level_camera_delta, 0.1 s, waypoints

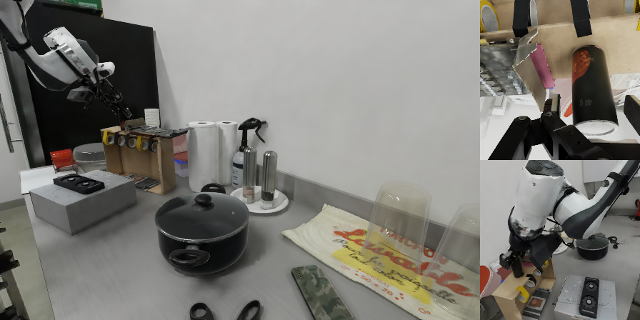R -481 136 1003, 33 81 49, -84 0 55, 64. Camera 441, 1 30 95, 100 -3 0

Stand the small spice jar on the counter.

R501500501500499500460
